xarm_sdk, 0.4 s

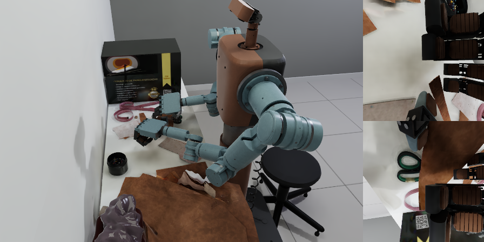R 292 -329 53, -24 -48 -84, -85 52 -5, 75, tips -68 -64 113, -104 -169 115, -64 -150 116, -14 -82 62, 5 -92 53. L 397 -125 74, -2 -6 -100, 98 -18 -1, 29, tips -73 79 103, -73 116 109, -50 128 109, -12 83 62, 8 92 53. Camera 356 1006 943, -8 -82 -56, -99 10 0
right.set_servo_cartesian([292.4, -329.1, 53.3, -176.7, -32.5, -123.1])
right.set_gripper_position(438)
right.move_thumb(-68.3, -64.0, 113.3)
right.move_index(-103.8, -169.4, 114.8)
right.move_middle(-63.6, -149.9, 115.9)
right.move_ring(-14.1, -81.6, 61.8)
right.move_little(5.4, -91.9, 53.0)
left.set_servo_cartesian([396.6, -124.6, 73.9, -179.4, 3.5, 79.9])
left.set_gripper_position(170)
left.move_thumb(-72.6, 79.4, 103.4)
left.move_index(-72.6, 116.1, 108.6)
left.move_middle(-50.3, 128.5, 108.7)
left.move_ring(-12.1, 82.8, 61.9)
left.move_little(8.2, 92.1, 53.5)

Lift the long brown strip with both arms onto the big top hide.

right.set_servo_cartesian([292.5, -329.1, 53.3, -176.6, -32.5, -123.1])
right.set_gripper_position(411)
right.move_thumb(-68.2, -63.6, 113.5)
right.move_index(-103.3, -168.6, 115.0)
right.move_middle(-63.9, -150.5, 116.0)
right.move_ring(-14.1, -81.6, 61.6)
right.move_little(5.4, -91.8, 52.8)
left.set_servo_cartesian([396.5, -124.6, 74.4, -179.4, 3.5, 79.9])
left.set_gripper_position(203)
left.move_index(-73.6, 118.6, 109.7)
left.move_middle(-51.3, 131.1, 109.6)
left.move_ring(-12.1, 82.4, 61.1)
left.move_little(8.2, 91.9, 52.9)
